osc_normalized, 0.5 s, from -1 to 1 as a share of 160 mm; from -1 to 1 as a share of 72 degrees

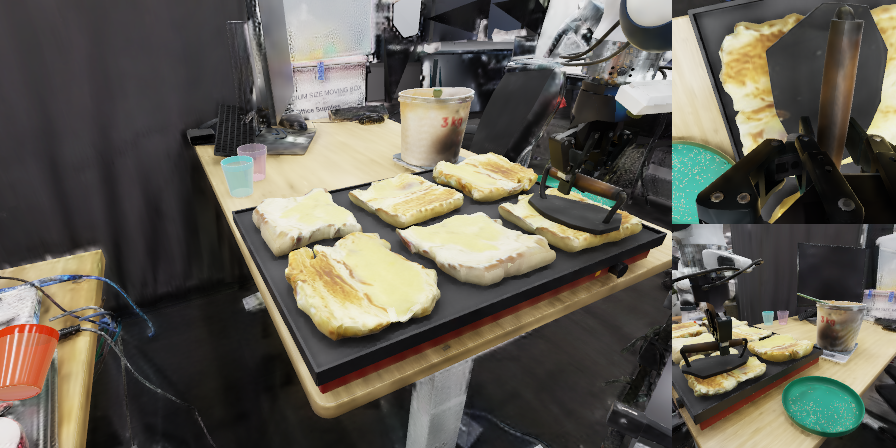R 384 -145 125, 6 -1 -100, 45 89 2, 31. Camera 205 528 382, 66 -57 -48, -66 -75 -2

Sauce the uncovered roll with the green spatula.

[0.072, -0.019, 0.282, -0.004, -0.001, -0.006, -0.41]
